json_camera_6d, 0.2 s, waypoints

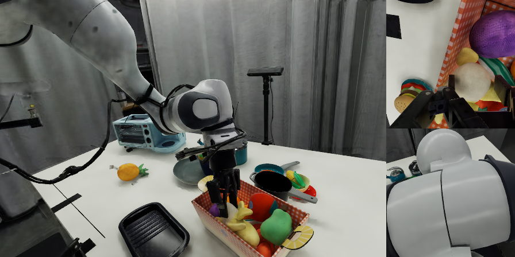R 96 217 511, 13 99 0, 61 -8 79, 54. Camera 486, -15 -94 -32
{"arm": {"position": [0.096, 0.217, 0.511], "rotation": [-0.785, 0.104, 0.611, 0.606, -0.080, 0.792], "gripper": 0.054}}

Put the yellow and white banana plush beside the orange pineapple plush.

{"arm": {"position": [0.091, 0.221, 0.510], "rotation": [-0.777, 0.091, 0.623, 0.617, -0.083, 0.783], "gripper": 0.054}}
